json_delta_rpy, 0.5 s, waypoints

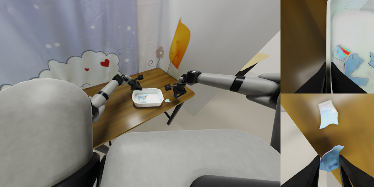R 488 -244 67, -1 0 -100, 100 -4 -1, 30. L 585 40 65, 1 -71 -71, -100 -1 0, 7. Base. Camera 66 56 549, 69 -1 -72, -3 -100 -1

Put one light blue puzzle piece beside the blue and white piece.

{"right": {"position": {"x": -2.5, "y": -2.8, "z": -35.8}, "rotation": {"roll": 0.0, "pitch": 0.5, "yaw": -0.1}, "grip": 0.26}, "left": {"position": {"x": 1.3, "y": 2.2, "z": 0.5}, "rotation": {"roll": 0.1, "pitch": -0.1, "yaw": -0.5}, "grip": 0.03}}
